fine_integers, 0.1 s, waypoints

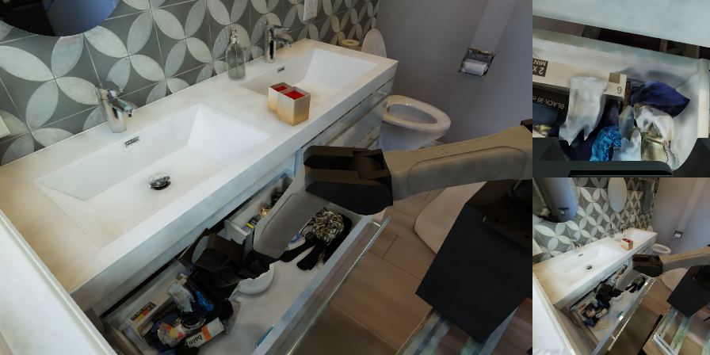R 400 381 -204, 58 25 -77, 39 -92 -1, 45. Camera -7 565 535, 58 -50 -64, -65 -76 0
40007,38150,-20377,-27782,-5561,-9879,4520

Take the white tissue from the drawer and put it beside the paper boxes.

39724,37816,-20658,-27947,-5678,-9722,4477
